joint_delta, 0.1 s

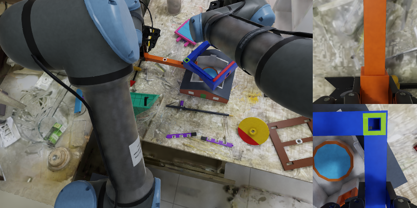R joints -62 -129 -83 -58 90 -28, 680 -53 164, 0 0 -100, 82 -57 0, 23. L joints -74 -129 -98 -42 90 110, 645 308 82, 0 0 -100, -100 9 0, 29. Camera 91 7 885, 36 21 -91, 23 -96 -13

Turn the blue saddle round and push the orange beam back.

R505492514492498445477 L500500500500500500471
